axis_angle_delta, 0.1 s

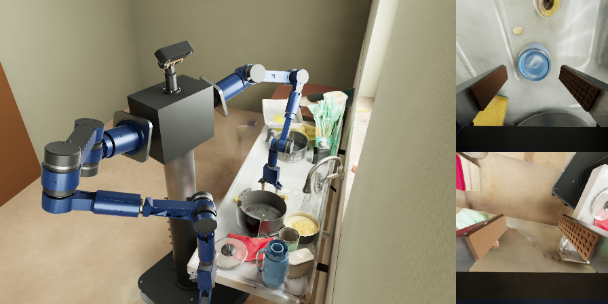R 489 -364 417, 0 0 -100, -53 85 0, 73. L 165 458 120, 0 0 -100, 98 19 0, 74. Base. Camera 945 -801 1397, -54 62 -56, 76 65 0

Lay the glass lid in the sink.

right position: 0.0 0.0 0.0; gripper: 7.5
left position: -0.2 -0.5 5.0; rotation: -0.25 0.82 0.52 0.3; gripper: 6.9
base: 0.0 0.0 0.0
